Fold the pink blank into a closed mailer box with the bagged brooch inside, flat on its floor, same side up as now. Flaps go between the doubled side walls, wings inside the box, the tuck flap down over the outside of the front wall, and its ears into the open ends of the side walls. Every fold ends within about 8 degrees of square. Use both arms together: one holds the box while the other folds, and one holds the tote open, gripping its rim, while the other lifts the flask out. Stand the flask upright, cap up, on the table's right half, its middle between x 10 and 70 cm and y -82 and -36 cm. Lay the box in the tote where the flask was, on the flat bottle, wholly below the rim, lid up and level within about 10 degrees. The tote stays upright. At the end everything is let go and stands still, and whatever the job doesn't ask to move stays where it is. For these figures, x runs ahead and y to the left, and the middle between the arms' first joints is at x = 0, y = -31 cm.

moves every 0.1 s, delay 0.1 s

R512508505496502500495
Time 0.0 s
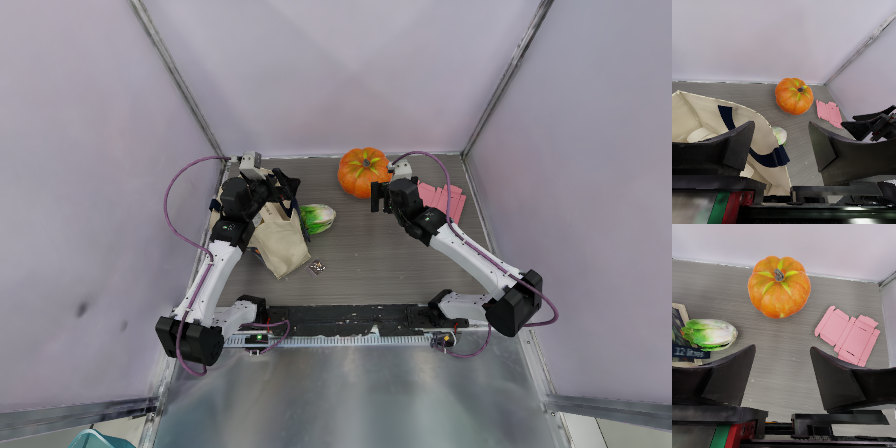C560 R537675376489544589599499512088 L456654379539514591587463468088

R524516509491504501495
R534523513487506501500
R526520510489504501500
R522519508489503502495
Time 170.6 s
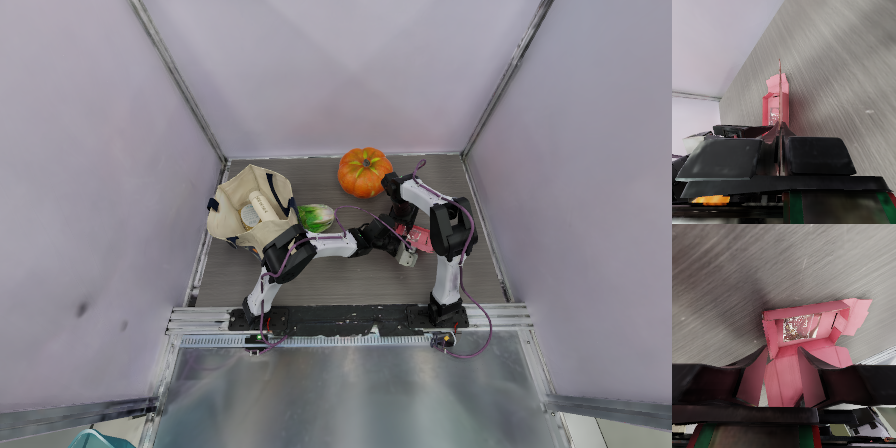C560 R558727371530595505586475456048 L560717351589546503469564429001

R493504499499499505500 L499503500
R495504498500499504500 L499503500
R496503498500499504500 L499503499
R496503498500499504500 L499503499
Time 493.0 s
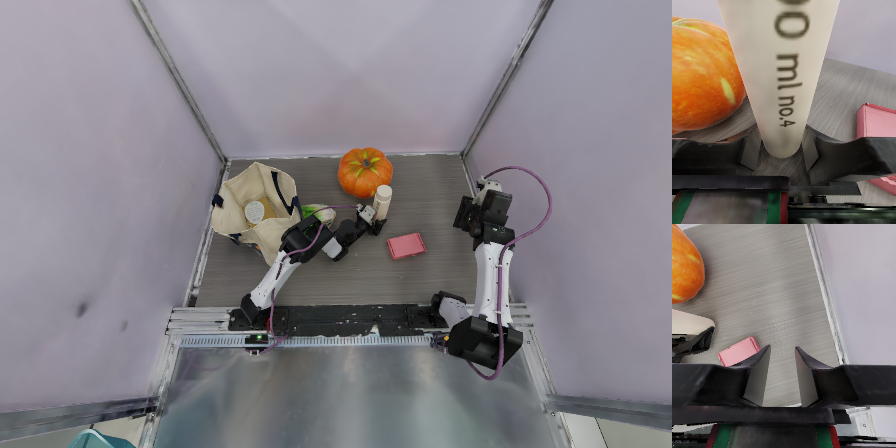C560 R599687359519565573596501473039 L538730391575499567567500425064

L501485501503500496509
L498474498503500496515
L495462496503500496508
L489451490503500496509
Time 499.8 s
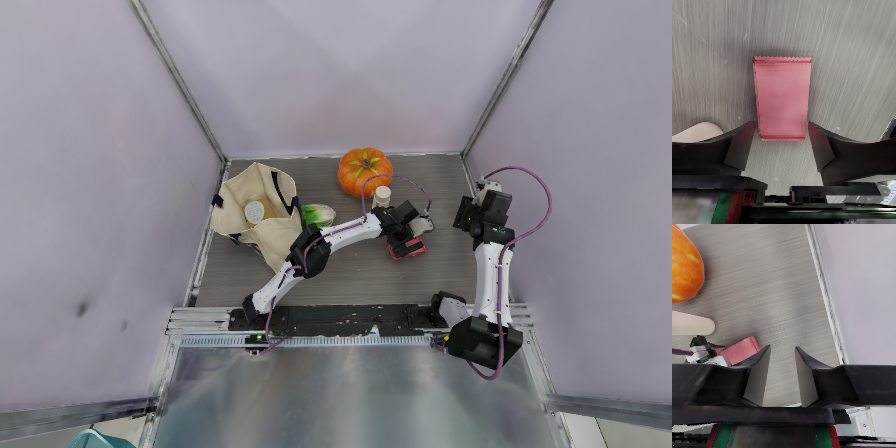C560 R599687359519566573596501473039 L554727355552585511522499403086

L500513499
L499514498
L498515498
L498516498
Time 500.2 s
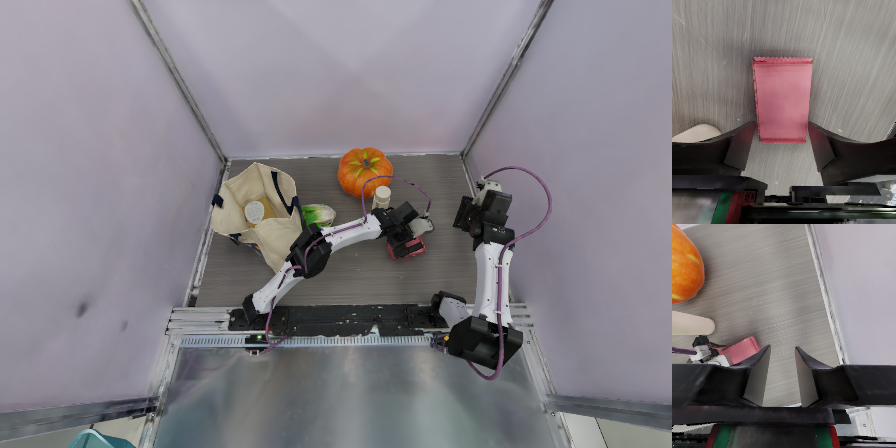C560 R599687359519566573596501473039 L555728355553584511522499403086

L499515498
L499515498
L499516498
L498518498
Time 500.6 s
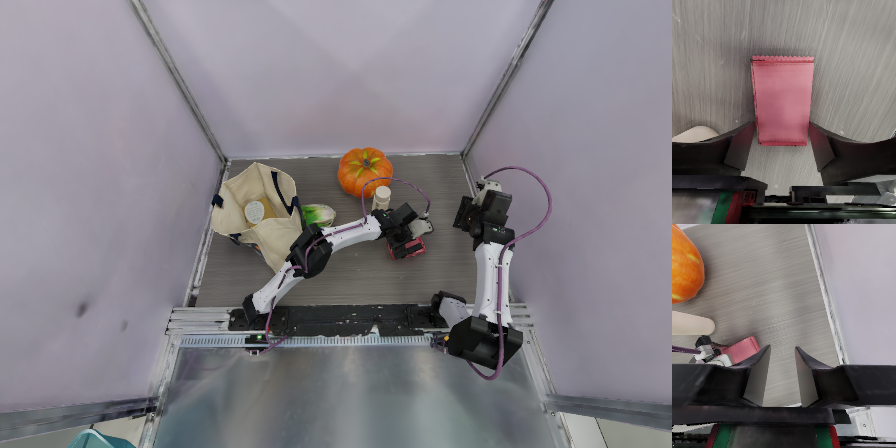C560 R599687359519566573596501473039 L555730355553584512522499403086

L498516497
L498513498
L498513498
L497513497
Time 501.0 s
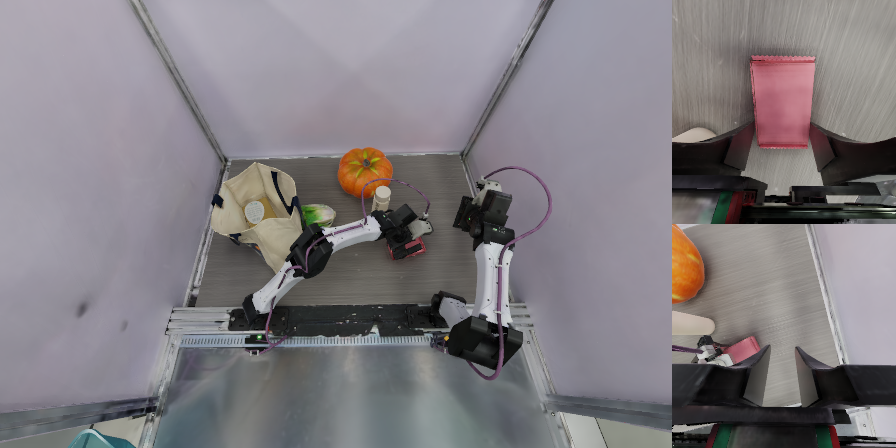C560 R599687359519566573596501473039 L555731355554584512522499403086

L497513497
L497511497
L499507498
L501504499
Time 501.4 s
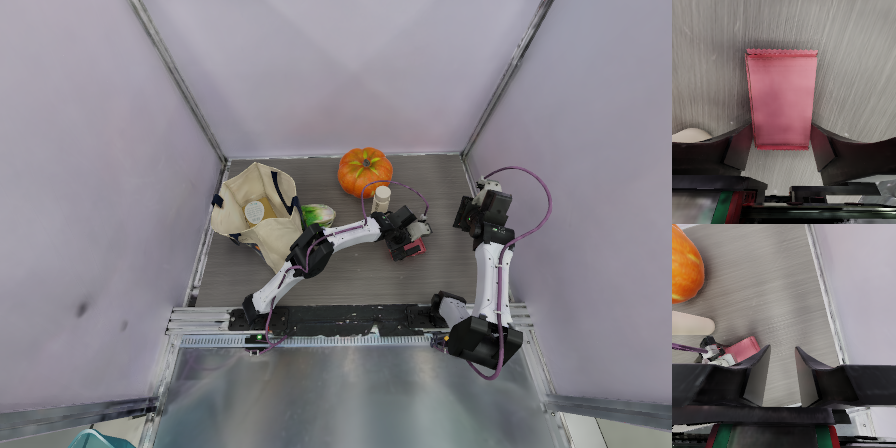C560 R599687359519566573596501473039 L554734355553584511522499403086

L501503499
L500502499
L499502499
L499502499
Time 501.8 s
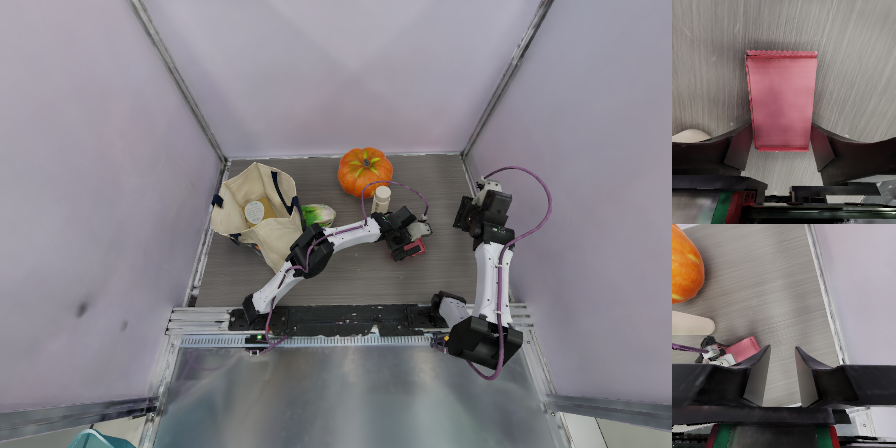C560 R599687359519566573596501473039 L554734355553584511522499402086

L499502499
L499502499
L499502499
L499502499
L499502499
L499502499
L499502499
L499502500
L499502500
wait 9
L499501500500500501495
L500501500500500501495
L500501500500500501495
hold
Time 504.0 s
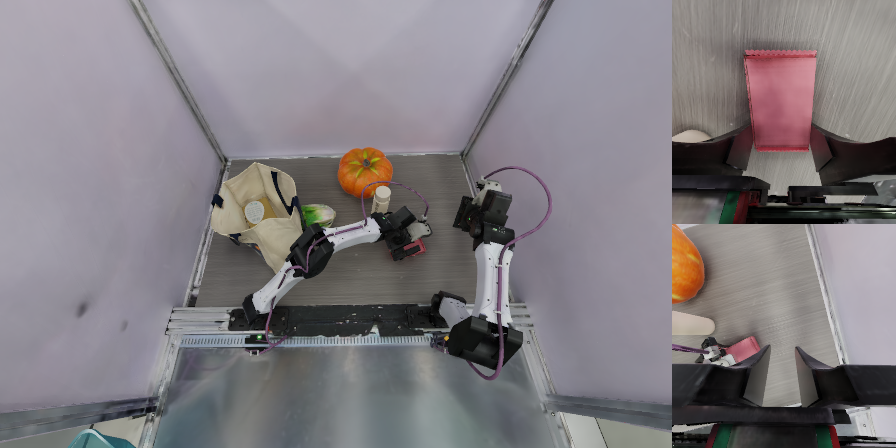C560 R599687359519566573596501473039 L554734355553584511521499402082

hold
hold
L500501500499500500495
L500501499500500500495
hold
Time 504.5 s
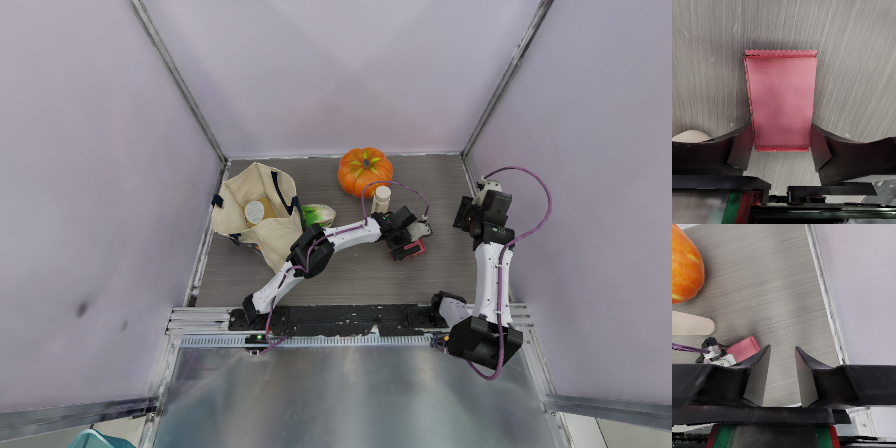C560 R599687359519566573596501473039 L554734355553584511521499402081

L500501499500500500506
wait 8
L500487500
L500472500
L497458500500499500500
L495445501500498499500
L481435502502492497500
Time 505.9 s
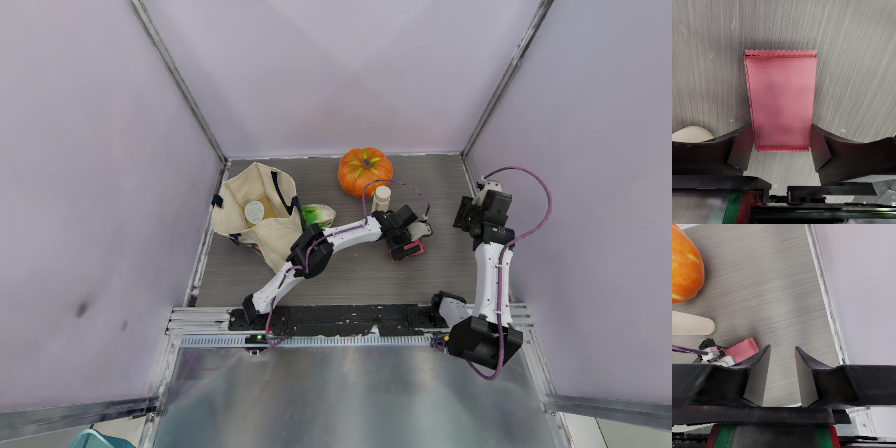C560 R599687359519566573596501473039 L553731354550586510521499402081

L467426502503486496500
L470431503504487495500
L466421507506483493500
L463422509507481493500
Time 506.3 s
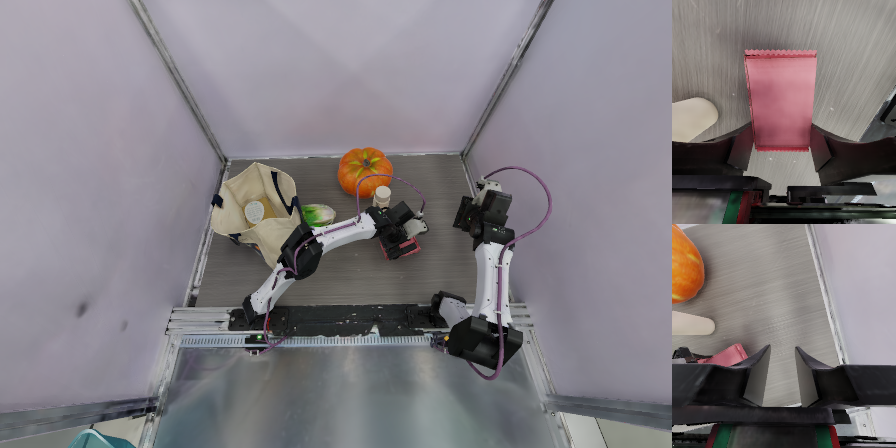C560 R599687359519566573596501473039 L546721350548587511527498404081

L448428508505477495500
L459440511505481495500
L456438513505479495500
L452438514506477495500
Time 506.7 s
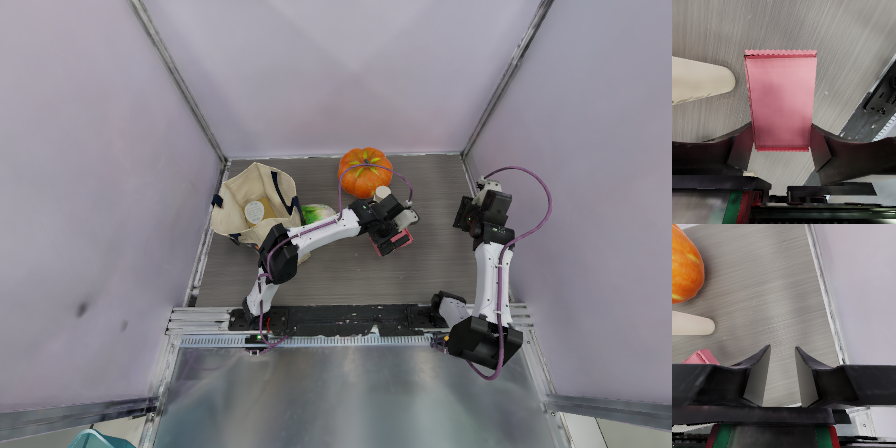C560 R599687359519566573596501473039 L535706350547586521541500409081

L440438510505474497500
L451446510505479497500
L449442511506478496500
L445445511505476497500
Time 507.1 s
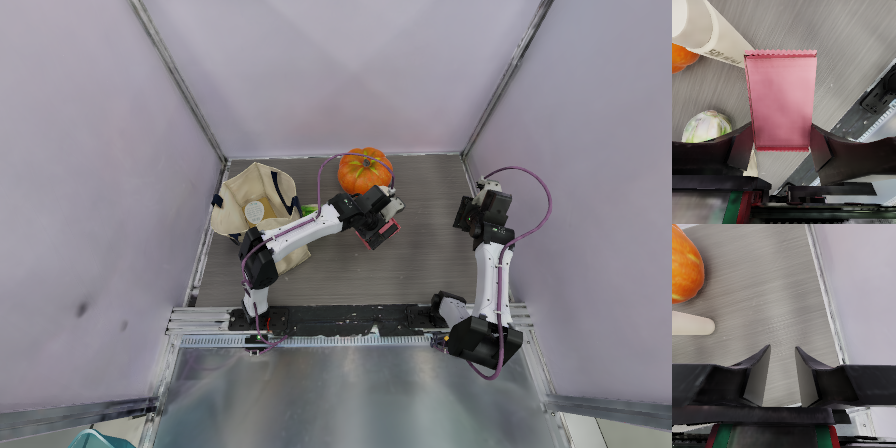C560 R599687359519566573596501473039 L523694350543585530556501417081

L434444511504472498500
L446452510505477497500
L444449509506476497500
L442450509506475497500
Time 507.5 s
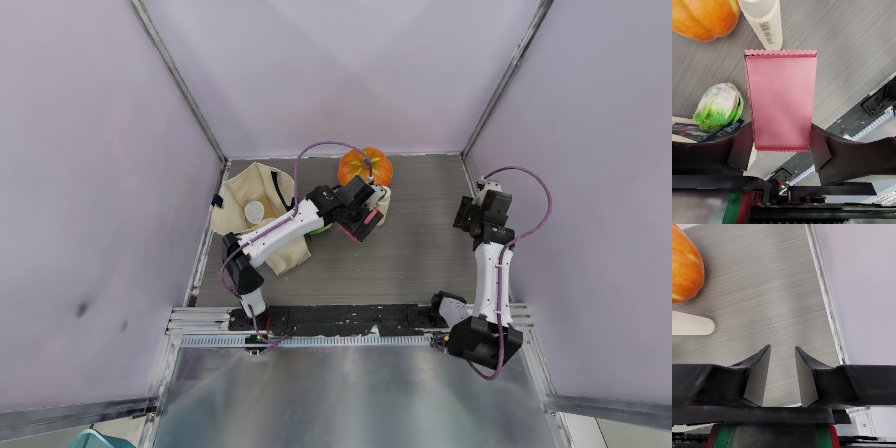C560 R599687359519566573596501473039 L509683352537585539570502429081

L433448511506471497500
L446452512507476496500
L450451511508478495500
L454454509508479496500
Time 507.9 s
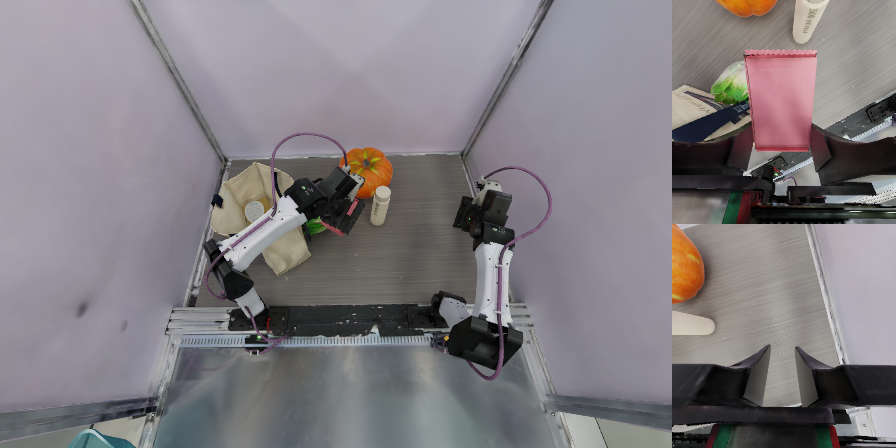C560 R599687359519566573596501473039 L495676354527585545583503445081

L452458510507479497500
L447457512508477497500
L444457511508476496500
L448459509509477496500
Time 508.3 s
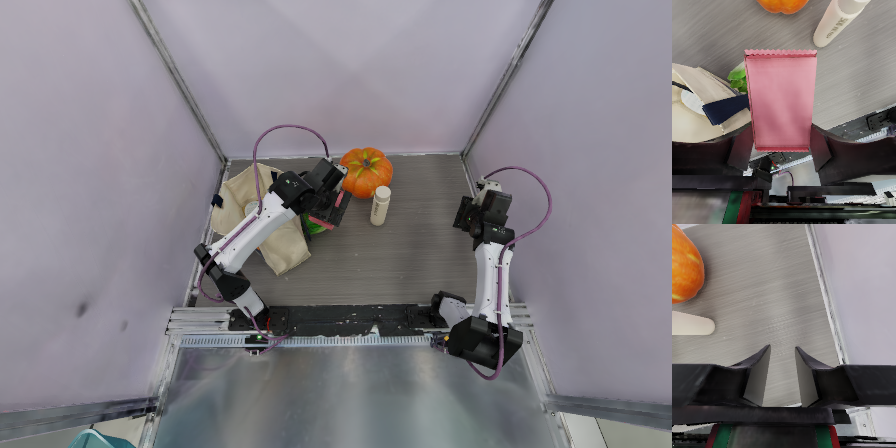C560 R599687359519566573596501473039 L485670356519585550591504459081

L447460509509477496500
L446462509509476497500
L451465509509478497500
L448467510509477498500
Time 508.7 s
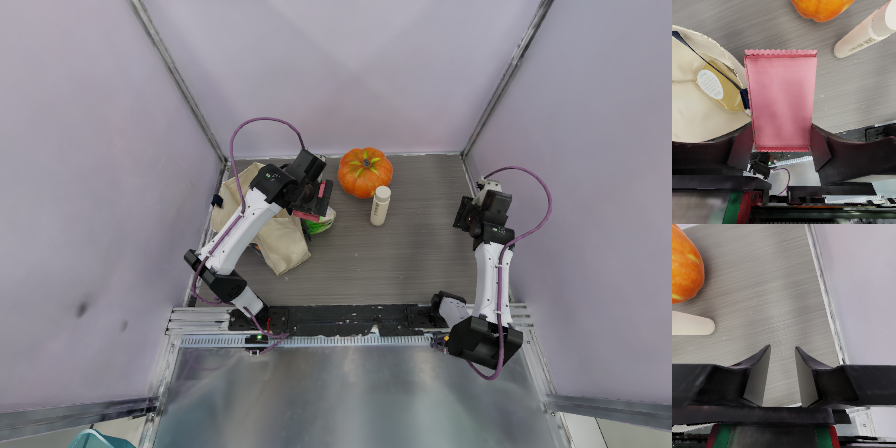C560 R599687359519566573596501473039 L472665360509584554597504477081

L446468510509476498500
L452470508509479498500
L450471510510477498500
L449473510510476498500
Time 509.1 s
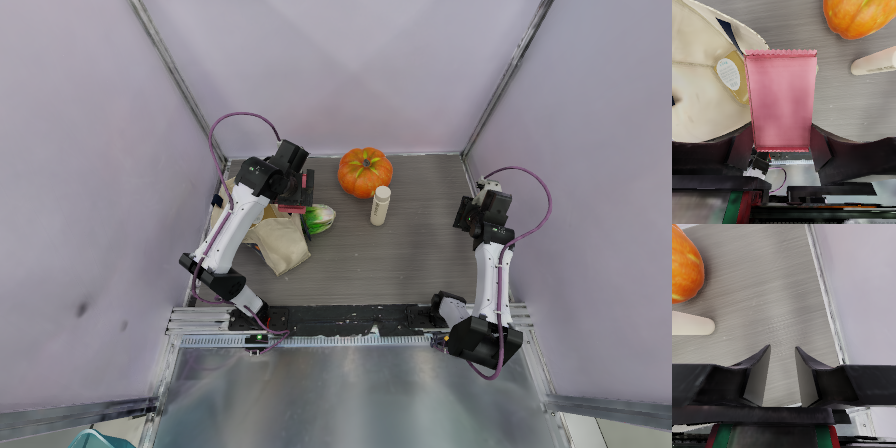C560 R599687359519566573596501473039 L461662363499583555600505495081

L455474508510479498500
L452475510510477499500
L452477511510476499500
L457477510510479500500
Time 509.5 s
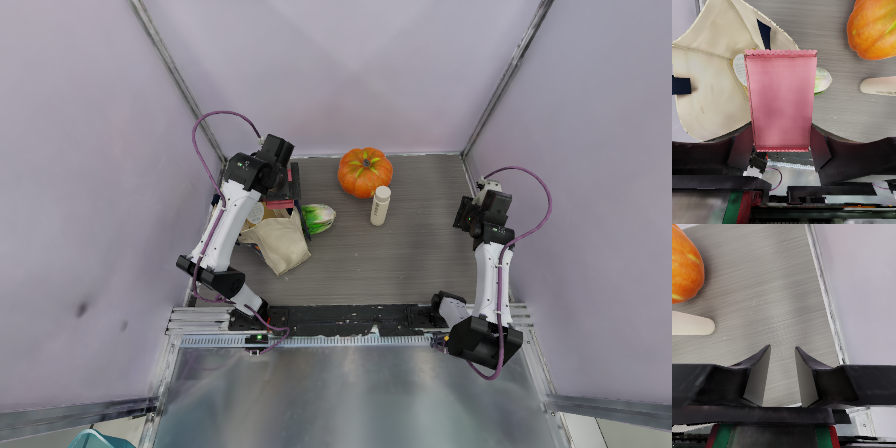C560 R599687359519566573596501473039 L450661367489583555599504513081

L456481512510478500500
L461485512509480501500
L460488514508480501500
L468488512508484501500
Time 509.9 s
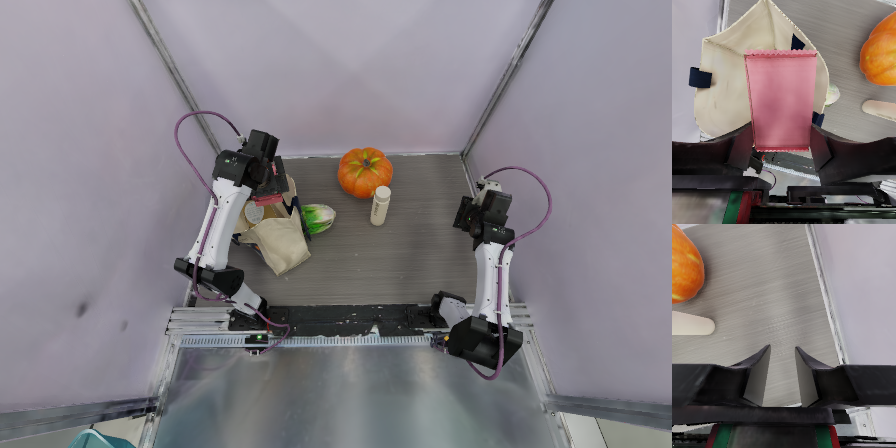C560 R599687359519566573596501473039 L440660370480581555595503530081

L474489512508486501500
L477488512508487501500
L476488512509486501500
L476489512508487502500
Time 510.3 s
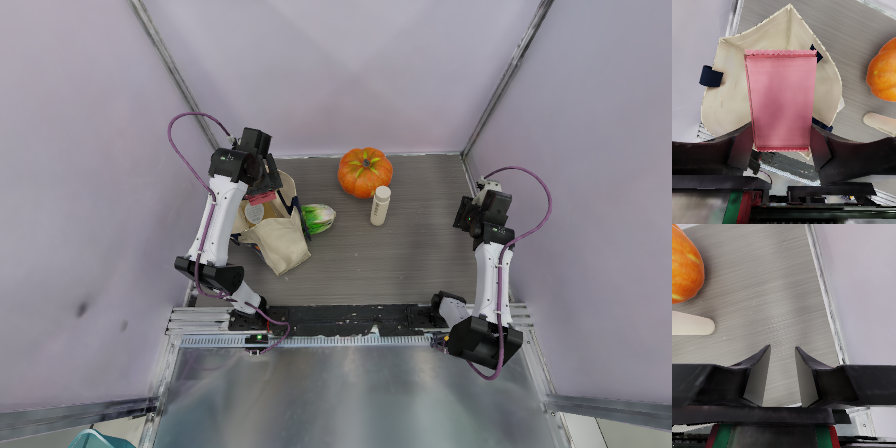C560 R599687359519566573596501473039 L435661372475581552592504539081

L478487511509488502500
L479487510509489502500
L479487510509489502500
L479488510508489502500
